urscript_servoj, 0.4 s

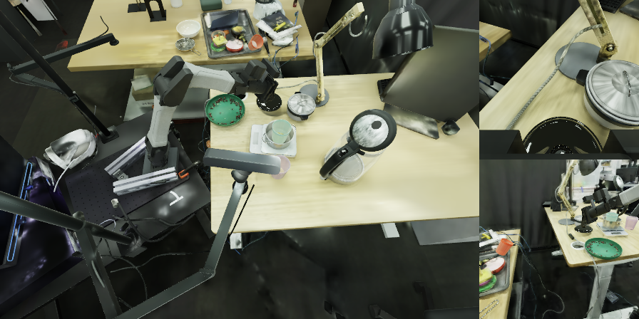R joints 28 118 83 3 1 1, 498 259 63, 75 38 -54, 45 -89 0, 26. Camera 318 -453 831, 3 46 -89, 100 -6 0
servoj([0.4818, 2.0613, 1.4444, 0.0526, 0.0114, 0.0108])
rq_move(165)

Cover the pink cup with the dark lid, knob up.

servoj([0.4576, 1.7951, 1.3527, -0.0772, 0.1283, 0.0812])
rq_move(255)
